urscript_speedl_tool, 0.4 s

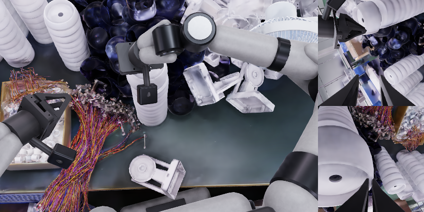R -70 739 390, -33 92 21, -93 -27 -25, 4. L -198 644 255, 48 54 69, -51 82 -28, 28. Camera 1147, 0 93 36, 100 0 0

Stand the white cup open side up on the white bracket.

speedl(in_tool([-0.021, 0.010, -0.062, -0.45, 0.05, 0.26]), a=5) # right
rq_move(255) # right
speedl(in_tool([0.000, 0.009, 0.040, 0.15, 0.29, -0.22]), a=5) # left
rq_move(176) # left
